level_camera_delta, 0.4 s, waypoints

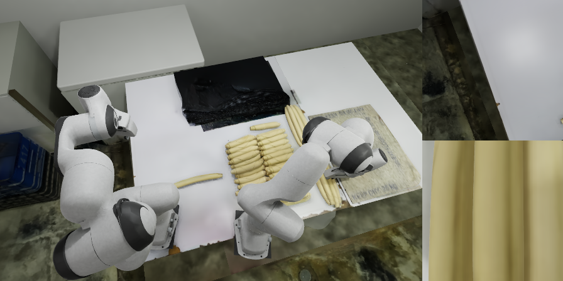R 662 1171 392, -42 90 -7, 89 43 15, 22. L -390 872 472, -3 100 -4, 99 3 -10, 78. Camera 1209, 2 89 46, 100 -2 0

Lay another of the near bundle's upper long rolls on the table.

R501501499499500499511
